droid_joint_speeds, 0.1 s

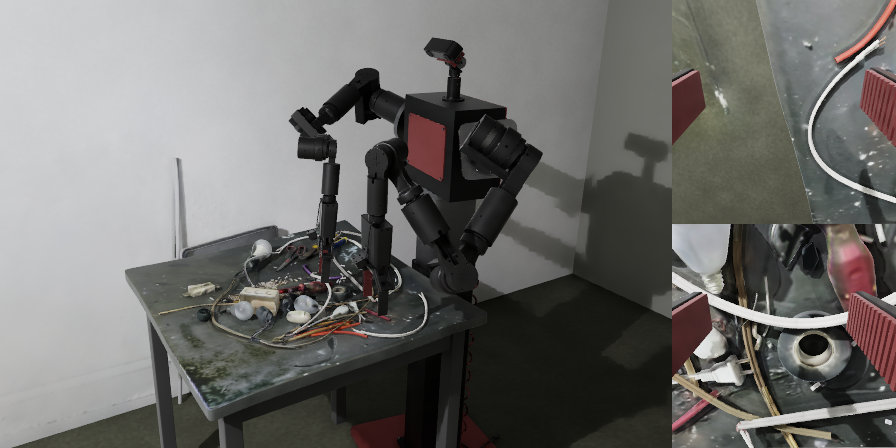R joints -13 103 51 -48 42 93 83, 390 135 73, 11 10 -99, -25 -96 -13, 78. L joints 50 72 -95 -113 -49 142 -49, 372 453 132, -1 -3 -100, -3 -100 3, 86. Camera 939 1739 850, -32 -88 -34, -94 34 0

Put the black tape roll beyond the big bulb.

[0.14, 0.10, -0.39, -0.01, 0.31, 0.13, 0.64, 0.07, 0.00, 0.00, 0.00, 0.00, 0.00, 0.00, 0.00, 0.00]
